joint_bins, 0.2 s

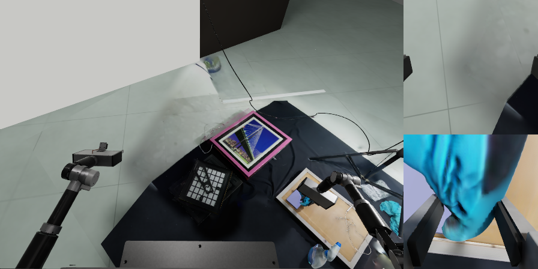R joints 120 -65 -101 -31 30 63 24, 508 -566 81, 0 -1 -100, -66 -75 0, 34. L joints -82 -88 104 -108 13 56 -15, 634 408 362, 72 1 -70, -2 -100 -3, 82. Torso joints 172. Base. Camera 147 0 1107, 62 0 -78, 0 -100 1

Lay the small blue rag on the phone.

136 120 127 136 122 126 121 55 128 128 128 128 128 128 128 255 128 128 128 129
